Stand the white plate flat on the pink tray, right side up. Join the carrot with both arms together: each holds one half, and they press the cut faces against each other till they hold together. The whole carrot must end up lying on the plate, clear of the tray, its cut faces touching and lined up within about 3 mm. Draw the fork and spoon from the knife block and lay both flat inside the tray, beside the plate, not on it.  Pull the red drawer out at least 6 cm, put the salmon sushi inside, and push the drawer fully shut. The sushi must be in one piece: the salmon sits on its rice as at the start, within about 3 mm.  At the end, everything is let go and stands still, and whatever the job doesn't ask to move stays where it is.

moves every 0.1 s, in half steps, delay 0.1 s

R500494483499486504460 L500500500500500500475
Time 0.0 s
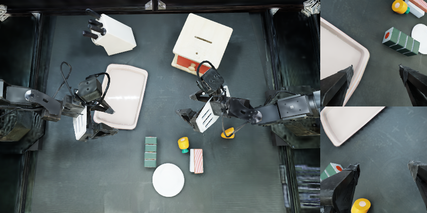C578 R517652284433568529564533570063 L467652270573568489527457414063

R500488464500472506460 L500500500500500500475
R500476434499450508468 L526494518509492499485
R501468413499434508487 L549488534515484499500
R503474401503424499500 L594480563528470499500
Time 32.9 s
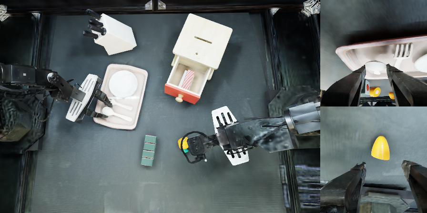C578 R554662262525596508469500595046 L457671281547586481537500593027

L494508500
L494506498
L496504499
L498504499
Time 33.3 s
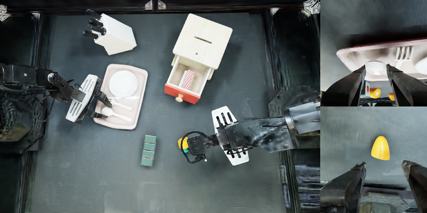C578 R554662262525596508469500595046 L457672281546587481537500593027

hold
hold
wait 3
R502512501500504500508
R504524499500508500508
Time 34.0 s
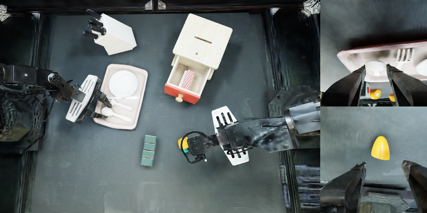C578 R553662261525596508470500595049 L456672280546587481537500593027

R510542501500510500505
R520552505499510497500
R521554507499508497500
R520550509
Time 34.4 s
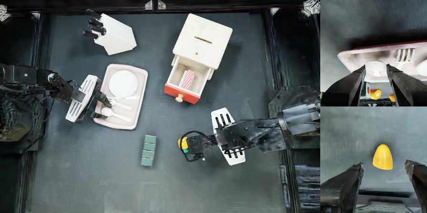C578 R554669261524597506474500596054 L456672280546587481537500593027

R518540509
R517530506
R513518507
R511510506
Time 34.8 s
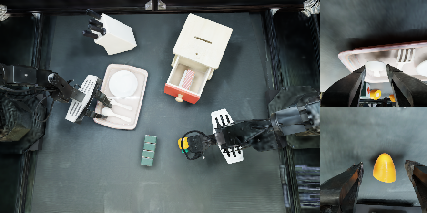C578 R555674261524597506474500597054 L456672280546587481537500593027

R513506507
R511504506
R511504506
R511504506
R511504506
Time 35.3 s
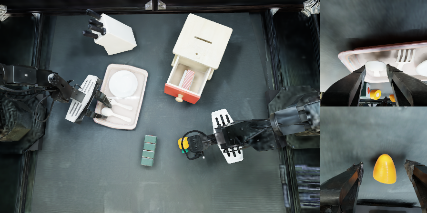C578 R556674262525597506475501597054 L456672280546587481537500593027

R505504504
hold
hold
hold
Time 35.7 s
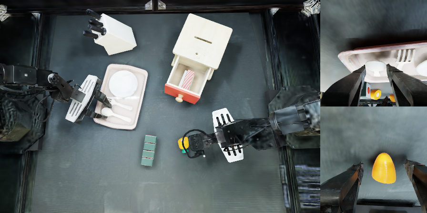C578 R557674262526596506475501597054 L456672280546587481537500593027

hold
R500500500500498500465 L500498500500500500516
R500500500500498500465 L500498500500500500516
R500500500500500500477 L499498502501500498513
R500500500500500500490
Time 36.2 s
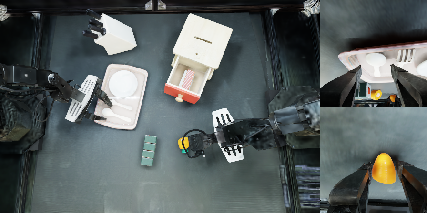C578 R557675262526596506475501597028 L456673280546587481538500592041

R500500500500500500491
R500500500500498500491
R500500500500498500491
L502478501
L502460501
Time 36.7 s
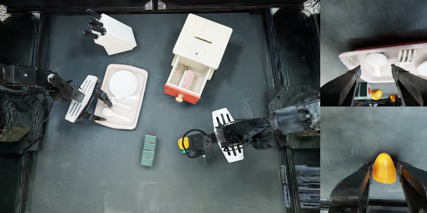C578 R557675262526596506475501597028 L456672280546587481538500593041

R500476500 L519440494499488491500
R500452500 L539428493500480483500
R489422500500508525490 L571438480499462474500
R473404503496518552490 L593452471499450468500
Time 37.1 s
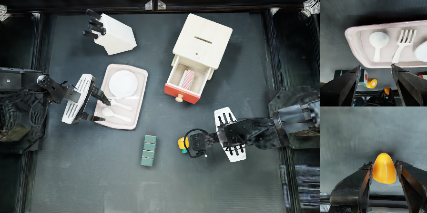C578 R557669262524597506477500597028 L460662278554583486525500597041

R466412507488532581490 L604464465497440471500
R462426510482540598490 L601474466495434479500
R455436512473546605490 L602478468494426487500
R453436513467546605490 L602482468492420493500
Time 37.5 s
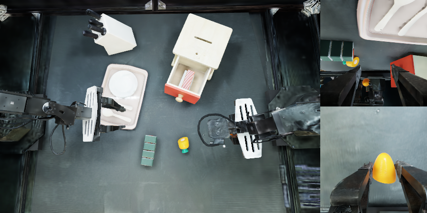C578 R551655264471596497500503600028 L477658272566574508487500599041

R454438516459546598490 L599490465487410502500
R454436516453544591490 L598494463481404506500
R455438518449540579490 L597496460470398513500
R455438518447536570490 L595500459462396516500
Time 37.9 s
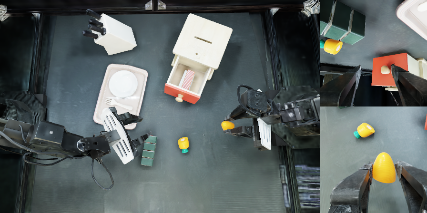C578 R544645267423563491518535592028 L493657266551578535436507577041

R458440517443530560490 L591502458450396522500
R458440517440524555490 L591504454441400524500
R460446516438516548490 L591504460431410528500
R462450512436512543490 L593504465424418530500
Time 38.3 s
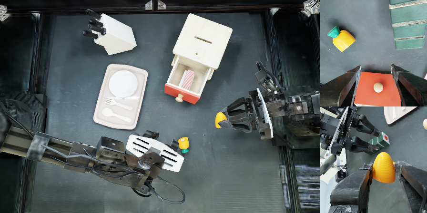C578 R537635270405529489514572568028 L508661257515595528403508524041

R464452513432508537490 L574498475434442523500
R464454513430502535490 L557490482450462514500
R471464511445498529490 L536482487471482503500
R477472511460498522490 L522478491486492497500
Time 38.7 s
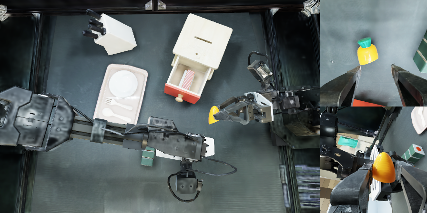C578 R532628272401505486500595532027 L516664254497600500400497495041

R483480505480498514490 L516476497496496494500
R489488502493498508490 L515476501498498495500
R491492501 L514476503498498495500
R492494504 L514476503498498493500
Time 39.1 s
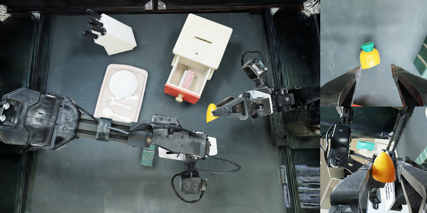C578 R530626273401498485495597523027 L517663253497600498400497495041

R492494504 L511482506
R493492502 L506484506
R496494501 L505484504
L504486501
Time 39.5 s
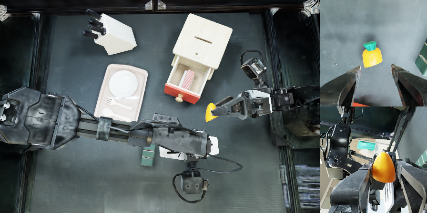C578 R530626273401498485494597523027 L518663253498600498400497494041

L504486499
L503488499
L502492501
L500496500
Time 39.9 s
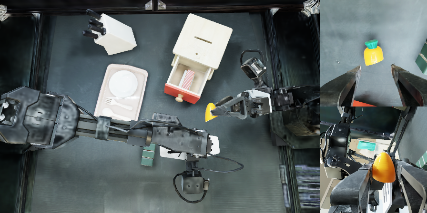C578 R530625273401497485494597523027 L518661253499600498400499494041

hold
hold
L498504499
L498504499
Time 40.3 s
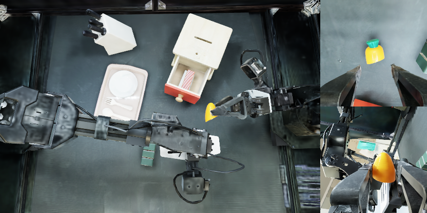C578 R530625273401497485494597523027 L519661253500600498400499494041

L498504499
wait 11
R481494512 L502516501499490502513
R464488523499502502490 L504528501497480501513
R428492547 L504544501497480501508
R403500563 L503556503498482499500
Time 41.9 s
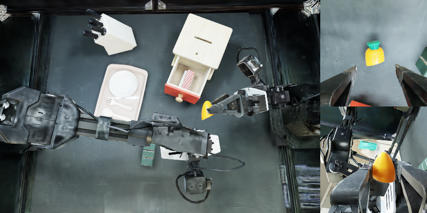C578 R524623275401496485492597523027 L520663253501600497401500486053

R407506546499502496490 L497564503499490502500
R423508519 L494562504501496504500
R449506495 L493550502
R466504488 L492540504
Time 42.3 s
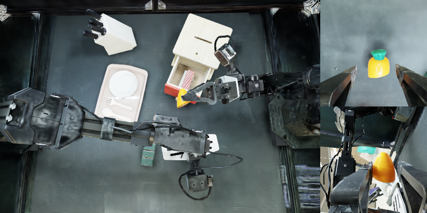C578 R510624281401497486494597523027 L520671253502600496402501482053

R481502493 L490530503
R491502497 L490522503
R496502499 L490518505
L490516503
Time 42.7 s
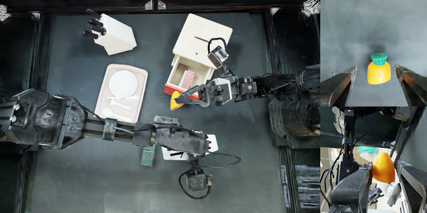C578 R508624280401497486494597522027 L520672253501600496402501482053

L492516504
L494510504
L495508502
L497504501
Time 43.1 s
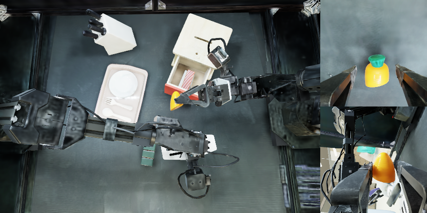C578 R508624280401498486494597523027 L519674253500600497402499482053

L499502502
hold
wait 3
L502498501500500500465
L502498501500500500465
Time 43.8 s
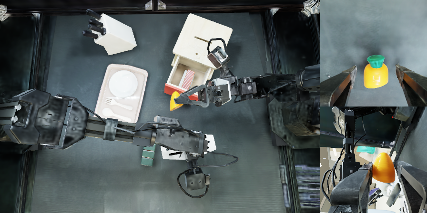C578 R508624280401498486494597523027 L519674253499600497402499482042

L502498501500500500477
L504496501499498497488
L502498501501498498489
L503496499501500498489
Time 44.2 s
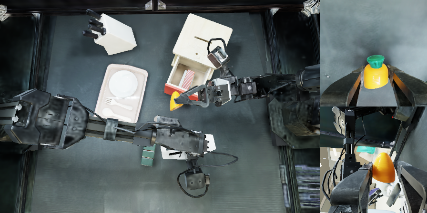C578 R508624280401498486494597523027 L519675253499600497402499481029

hold
L501476498
L501456498
L500424500498504489490
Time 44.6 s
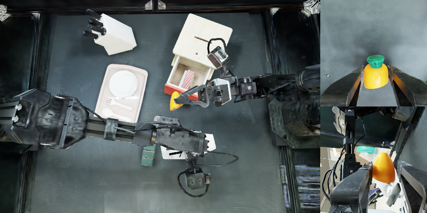C578 R508624280401498486494597523027 L519674253499600497402498481029

L501394503497508473490
L497392508496514452490
L492408512497516437490
L488422515499518425490
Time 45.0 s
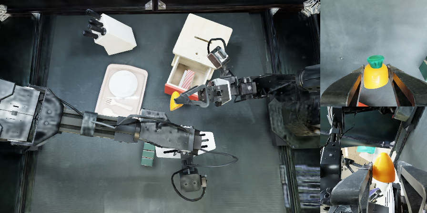C578 R508624280401498486494597523027 L519660254516599495402515486029

L486428516503518418490
L481432517507518415490
L481436517510518417490
L479440516514516418490
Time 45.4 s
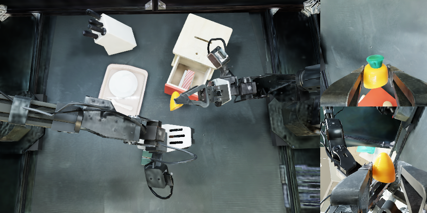C578 R508624280401498486494597523027 L516647256564576491423564500029

L479440518516512419490
L477444517518510419490
L478444520518504419490
L476446519520502420490
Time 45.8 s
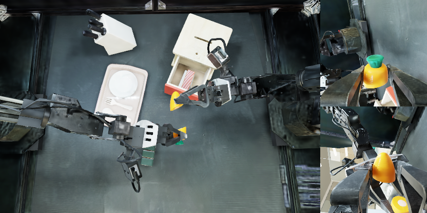C578 R508624280401498486494597523027 L514636259592538491464592514029

L474450518523500423490
L489472519519498441490
L503484520515498457490
L515500518508498477490
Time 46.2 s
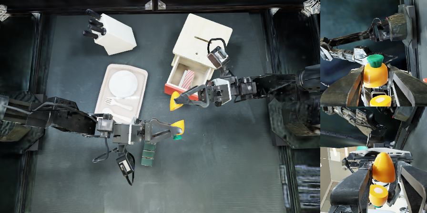C578 R508624280401498486494597523027 L513627262600498493503597524029

L521508514503500491490
L517508506
L508508501
L503510499
